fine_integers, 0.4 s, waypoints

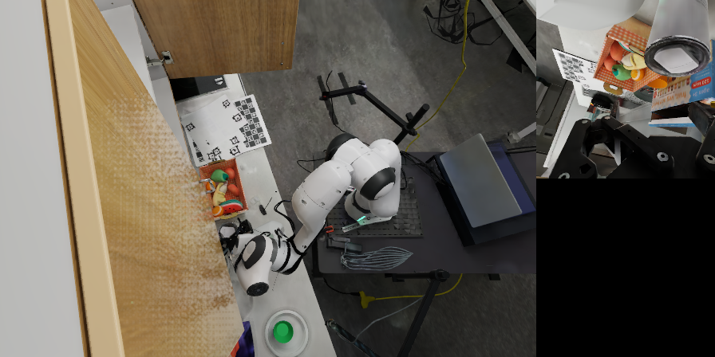R 577 144 239, 36 -69 -63, 77 60 -21, 87. Camera 425 383 1474, 0 -33 -94, -100 -1 0
57653,14375,23853,9383,21678,-7038,8748

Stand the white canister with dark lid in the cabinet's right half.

59389,21916,17099,14755,17529,-8532,8796
